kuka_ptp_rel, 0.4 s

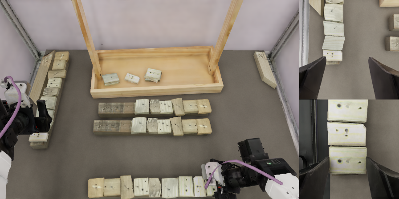R joints 8 55 28 -55 -41 -82, 125 -202 65, -2 66 -75, 100 3 0, 64. L joints 22 63 52 -31 15 13, 304 386 196, 76 2 -65, 2 -100 0, 80. Camera -20 6 875, 51 1 -86, 1 -100 -1

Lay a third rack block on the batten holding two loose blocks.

R: PTP_REL {A1 -0.06, A2 -0.07, A3 -0.25, A4 0.23, A5 0.00, A6 -0.06}
R: GRIP(22.5)
L: GRIP(80.5)
